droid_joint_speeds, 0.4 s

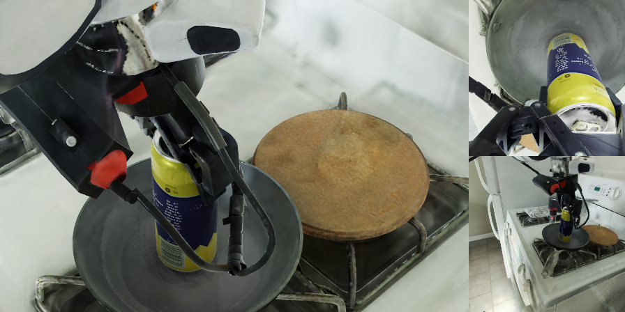R joints -6 -7 -2 -127 0 135 6, 564 -75 154, 24 -3 -97, 24 97 3, 58. Camera 234 -371 597, 57 43 -69, 60 -80 0

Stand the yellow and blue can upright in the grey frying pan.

[0.00, 0.04, 0.00, -0.02, -0.01, 0.04, 0.00, 0.80]
